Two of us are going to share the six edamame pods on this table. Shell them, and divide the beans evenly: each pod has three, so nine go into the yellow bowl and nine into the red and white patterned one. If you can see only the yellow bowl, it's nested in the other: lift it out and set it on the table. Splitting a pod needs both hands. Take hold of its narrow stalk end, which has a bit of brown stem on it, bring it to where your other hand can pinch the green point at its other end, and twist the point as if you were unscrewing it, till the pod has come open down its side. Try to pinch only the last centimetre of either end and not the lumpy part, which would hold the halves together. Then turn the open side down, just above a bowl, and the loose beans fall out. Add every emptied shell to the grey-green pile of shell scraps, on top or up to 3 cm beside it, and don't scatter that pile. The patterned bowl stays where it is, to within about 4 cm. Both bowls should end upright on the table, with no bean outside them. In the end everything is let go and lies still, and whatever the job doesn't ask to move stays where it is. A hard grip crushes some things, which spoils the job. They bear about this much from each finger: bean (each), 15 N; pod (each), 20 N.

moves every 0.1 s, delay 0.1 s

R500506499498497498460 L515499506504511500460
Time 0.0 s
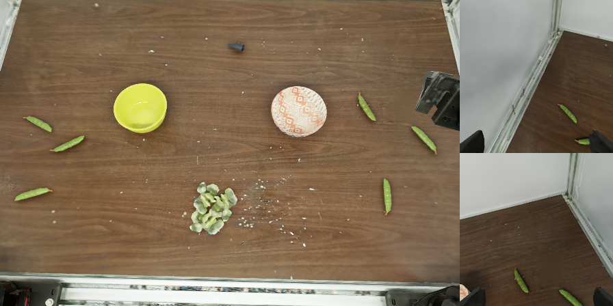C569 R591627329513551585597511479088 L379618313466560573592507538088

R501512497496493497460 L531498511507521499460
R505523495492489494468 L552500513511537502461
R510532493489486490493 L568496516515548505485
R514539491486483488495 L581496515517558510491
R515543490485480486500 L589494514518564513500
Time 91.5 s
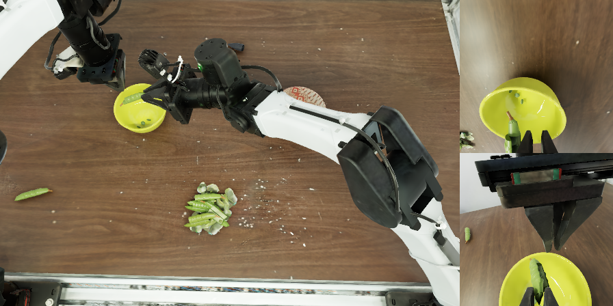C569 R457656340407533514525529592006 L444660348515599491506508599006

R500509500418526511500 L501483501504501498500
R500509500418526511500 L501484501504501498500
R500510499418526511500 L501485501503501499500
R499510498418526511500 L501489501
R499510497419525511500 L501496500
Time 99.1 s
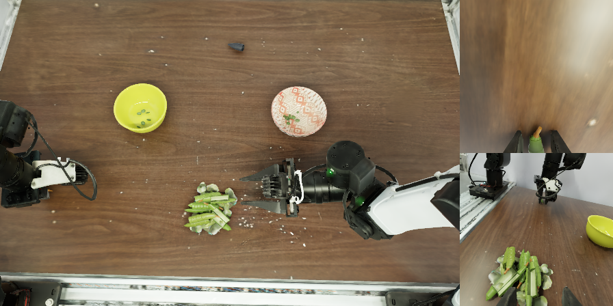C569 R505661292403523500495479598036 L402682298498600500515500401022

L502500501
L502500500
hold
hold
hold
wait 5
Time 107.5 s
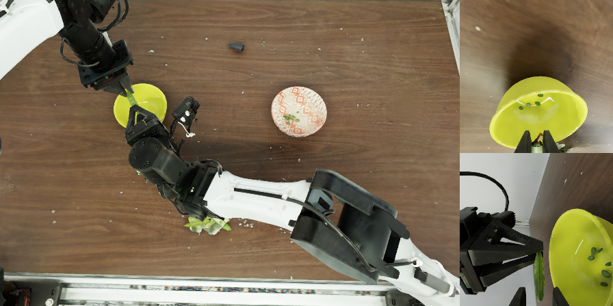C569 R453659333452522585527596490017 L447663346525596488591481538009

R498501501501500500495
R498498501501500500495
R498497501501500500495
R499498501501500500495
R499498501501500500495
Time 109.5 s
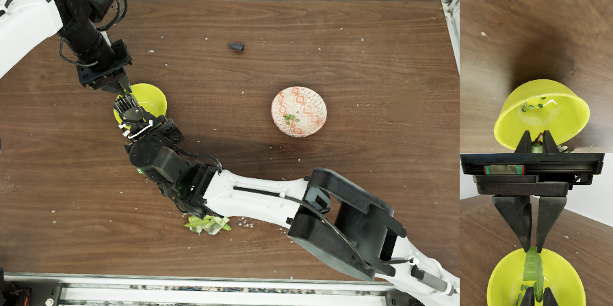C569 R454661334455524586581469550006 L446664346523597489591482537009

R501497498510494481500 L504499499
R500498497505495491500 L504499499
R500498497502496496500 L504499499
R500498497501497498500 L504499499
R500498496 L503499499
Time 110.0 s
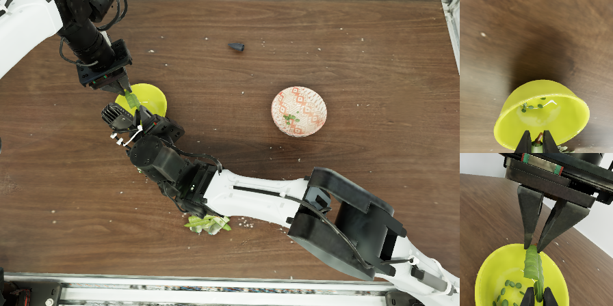C569 R454661335456524587572452550006 L446664347523597489591482537009

R500498497 L503499498
R500498497 L503499499
R499497497 L502498499
R499497497 L502498499
R498497498 L501498499
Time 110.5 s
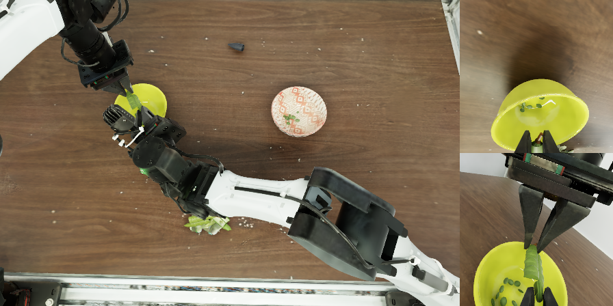C569 R455662334456523587572451550006 L446664346524596488591482537009

R497497498
R497497498
R497498498
R497498498
R497498498
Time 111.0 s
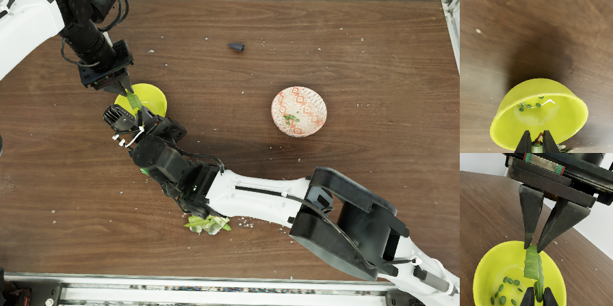C569 R455662334456524586571451550006 L447664346524596488591482538009

R498498499
R498498500 L499499500501500500527
R498498500 L499498500501500500527
R499497500 L498498500501500501519
R501494503501503502500 L493498502502500503500
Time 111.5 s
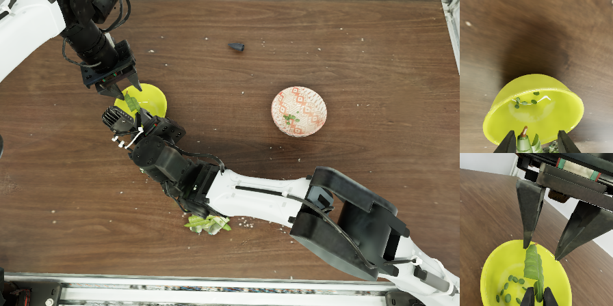C569 R454662333453526585569451553006 L448663346527595487590480538035

R502494503501503502500 L488490505504498502500
R502495503501503502500 L483482508506497501500
R500482495500495507500 L466469508509498503500
R498470487498487511500 L450457507512498505500
R509458471496477514500 L442459504513503508500
R518444459494471517500 L439468501512508510500
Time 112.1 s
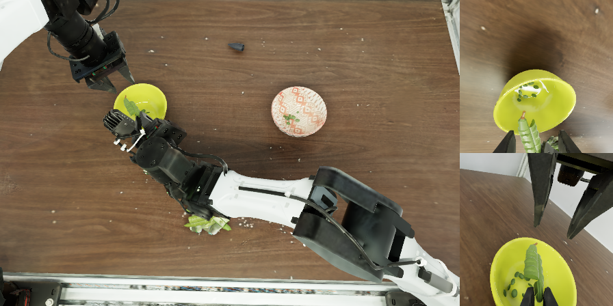C569 R455662329445528579564455562006 L442653347529596495589475539035

R534445449493467519500 L452485498509511511500
R543450442491465520500 L463498497505511511500
R550469436490464518500 L474505498502509510500
R552485432489463515500 L479504500502506509500
R553499431488464512500 L480503501502504508500
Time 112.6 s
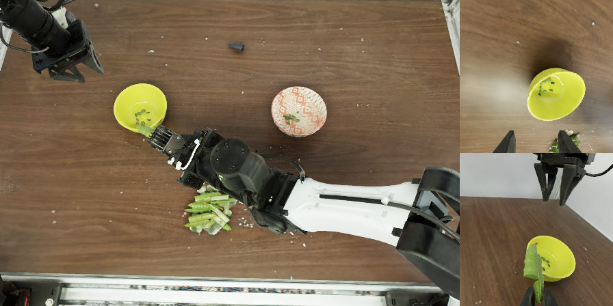C569 R475648308416526548542474587006 L433648346526597499592476530035

R554506431487464511500 L481503502502503508500
R549517439486466509500 L482503503502502507500
R543526447484468507500 L483503503502502507500
R529534464484474505500 L484503503502501506500
R520540475485478503500 L487502502502500505500
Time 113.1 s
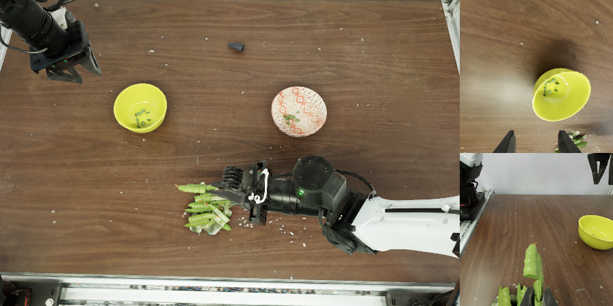C569 R494656289404525510510495599006 L431648346522597499594479527035

R511542487487485500500 L491501501501500503500
R509538494489491498500 L497499502
R505520496494495500500 L501497502
R501508498498497501500 L502497502
R500504498 L502497502
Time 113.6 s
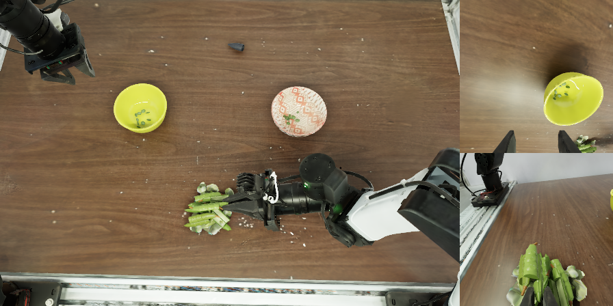C569 R497667287404527496499508600006 L428649346519598499595482526035

R500505499 L502497502
R500506500 L502499502
R500506500 L502499502
R500506500 L502499502
R501505501 L502499502
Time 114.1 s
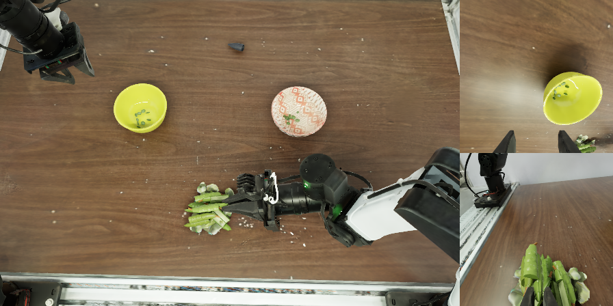C569 R497668286404527495498508600006 L428649346519598499595482526035

L502499502
L502499502
L502499502
L502499502
L501499502
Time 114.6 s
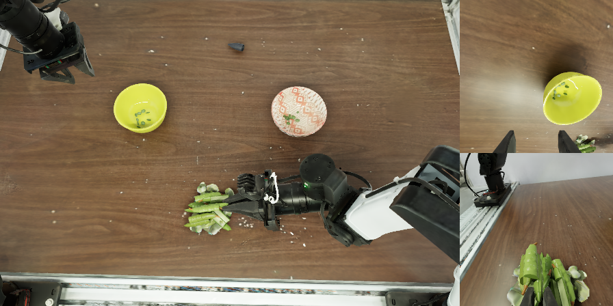C569 R497668287404526495497508600006 L428649346519598500595482526035

L501500501
hold
hold
hold
R500501500500500500531
R500501499500500500531
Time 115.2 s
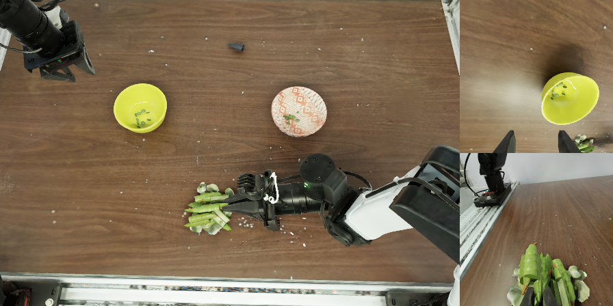C569 R497668287404526495497508600015 L429648346520598500595481526035

R501500500500500500521
R502499500
R508493500500501501500
R513488500501503501500
R516481500501503502500
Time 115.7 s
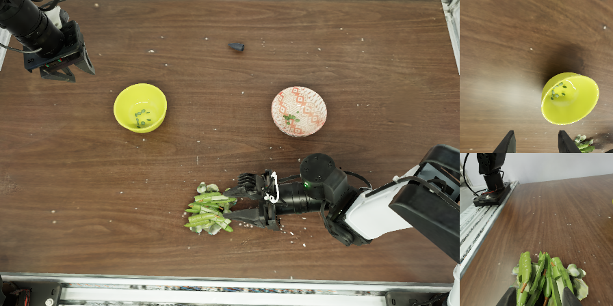C569 R498669287404527496499509600036 L429648346520598500595481526035

R516473499502503504500
R526467501503506505500
R539470501502508503500
R544476500501509502500
R538479501502509502500
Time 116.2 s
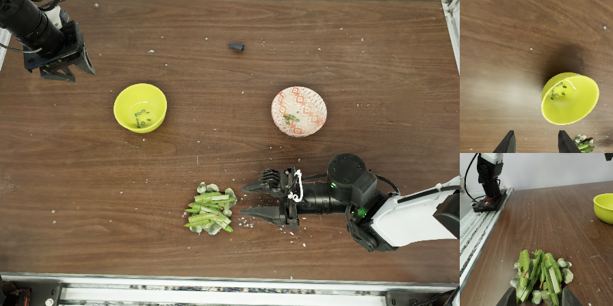C569 R509659289403523505507505600036 L429648346520598500595481526035

R523489498500505501500
R513499495
R506502496
R504502495
R504502495
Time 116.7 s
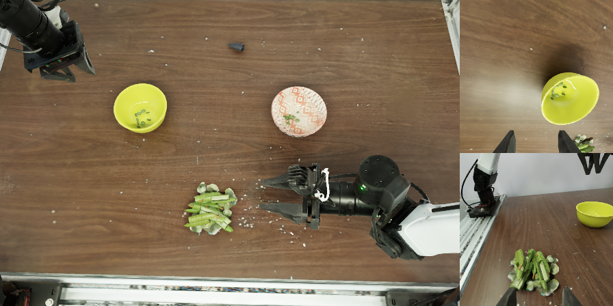C569 R514656289403521510511504599036 L429648346520598500595481526035

R504503495
R503501496
R502500498
hold
hold
